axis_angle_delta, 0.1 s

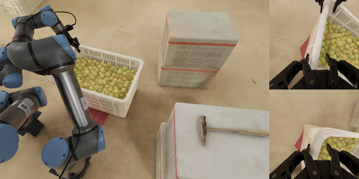R 537 262 275, 2 -45 -89, 47 -78 40, 56. L 320 207 286, 51 -12 -85, 48 -78 40, 56. Camera 42 -585 1073, 48 32 -82, 56 -83 0

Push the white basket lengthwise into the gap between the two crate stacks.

right position: -0.1 0.0 0.2; gripper: 5.6
left position: 0.0 0.0 0.0; rotation: 0.41 -0.55 -0.73 0.1; gripper: 5.6
